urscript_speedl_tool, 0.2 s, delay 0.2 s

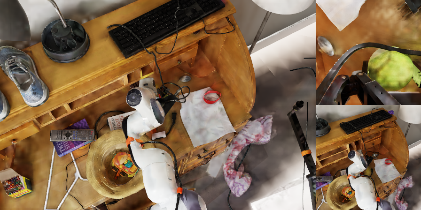R 24 1374 639, 35 85 39, -57 53 -63, 62. Camera 1403, 0 91 40, 100 0 0

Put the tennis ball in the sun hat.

speedl(in_tool([0.001, -0.001, 0.001, 0.00, 0.00, 0.00]), a=5)
rq_move(188)
